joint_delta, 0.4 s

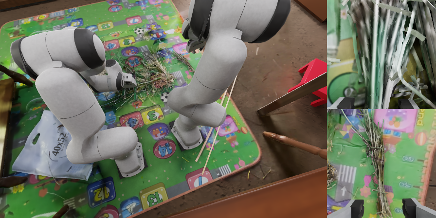R joints -50 8 15 -136 -3 143 5, 418 -486 190, 0 1 -100, 13 -99 -1, 46. L joints -9 30 -3 -141 8 171 43, 442 88 15, 0 0 -100, -31 -95 0, 46. Camera -139 6 860, 34 -14 -93, -39 -92 0

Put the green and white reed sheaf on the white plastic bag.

R500500500500500500500499 L501498500498503500501454
